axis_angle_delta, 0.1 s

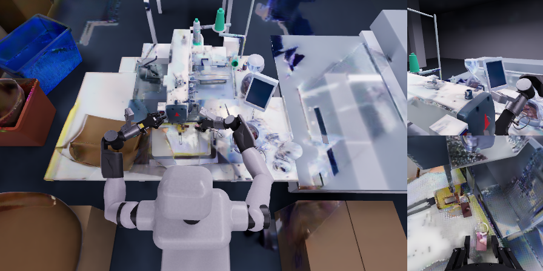R 564 -3 20, 28 72 -64, 93 -36 1, 32. L 496 173 231, 58 -81 -9, -81 -58 0, 19. Camera -109 -28 1208, 45 -1 -89, 1 -100 1

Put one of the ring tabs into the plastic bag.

right position: 0.0 0.0 -0.3; rotation: -0.12 0.72 -0.69 0.6; gripper: 0.3
left position: 0.0 0.0 0.0; gripper: 2.0
